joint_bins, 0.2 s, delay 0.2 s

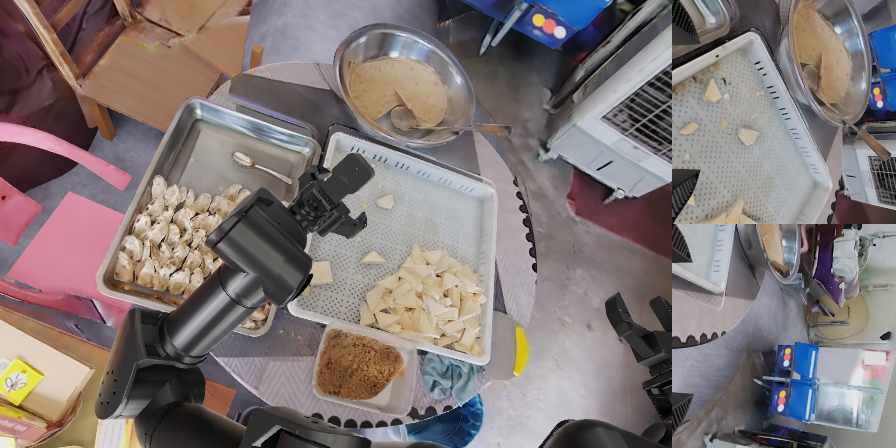R joints 0 -10 -28 -146 2 69 47, 474 -334 279, 93 26 -28, 27 -96 0, 94. L joints -10 38 10 -140 37 86 -15, 477 248 208, 70 -35 -62, -50 -86 -8, 94. Camera 67 346 913, 43 -12 -89, 28 -92 26

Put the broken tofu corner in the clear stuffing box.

128 128 128 128 128 128 128 255 96 134 94 156 143 129 139 148
